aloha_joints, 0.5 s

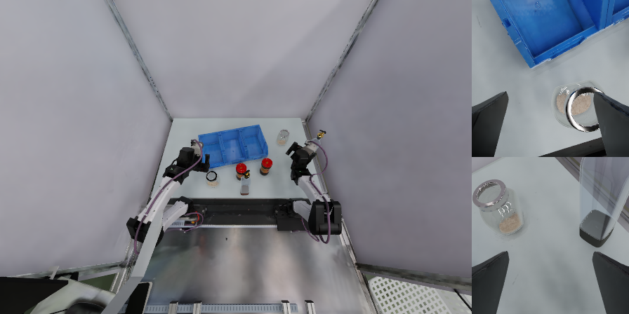R joints 0 59 25 17 26 17, 333 -368 169, 86 -43 -25, -48 -86 -16, 88. L joints -19 48 47 -41 0 -5, 235 226 186, 70 -24 -67, -26 -96 6, 88. Camera -196 20 977, 52 1 -86, 1 -100 0
[-0.332, 0.845, 0.816, -0.709, 0.000, -0.082, 1.00, -0.003, 1.025, 0.439, 0.295, 0.460, 0.305, 1.00]

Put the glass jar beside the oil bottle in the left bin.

[-0.510, 0.889, 0.853, -0.858, 0.005, -0.007, 1.00, -0.003, 1.025, 0.439, 0.295, 0.460, 0.305, 1.00]
